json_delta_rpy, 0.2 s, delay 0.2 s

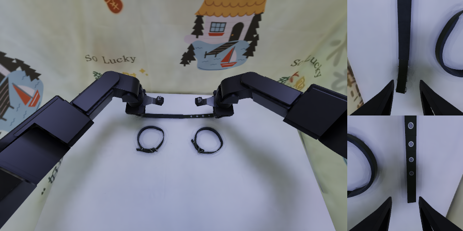R 555 -157 67, 9 1 -100, 100 -1 9, 41. L 563 170 68, 11 0 -99, -99 2 -11, 38. Base. Camera 217 23 630, 50 1 -87, 0 -100 -1

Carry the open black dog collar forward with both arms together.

{"right": {"grip": 0.42}, "left": {"position": {"x": -1.0, "y": 0.3, "z": -1.1}, "rotation": {"roll": 0.0, "pitch": 0.2, "yaw": 0.0}}}
